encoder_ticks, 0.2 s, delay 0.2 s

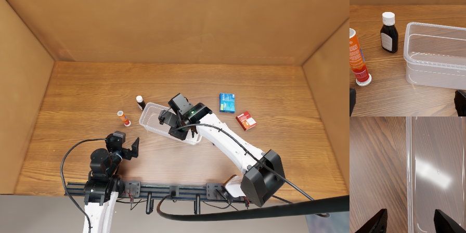R joints 40 90 72 -57 -12 -29, 241 -3 160, 10 34 -93, 95 -30 -1, 44. L joints -1 0 9 -32 14 0, 207 203 148, 88 -25 -40, -24 -97 9, 90. Camera -8 -21 874, 41 3 -91, 3 -100 -2
2505,3071,2873,1399,1912,1713,44,2033,2054,2150,1688,2205,2048,90

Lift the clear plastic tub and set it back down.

2509,3078,2874,1403,1914,1720,44,2033,2054,2150,1688,2205,2048,90
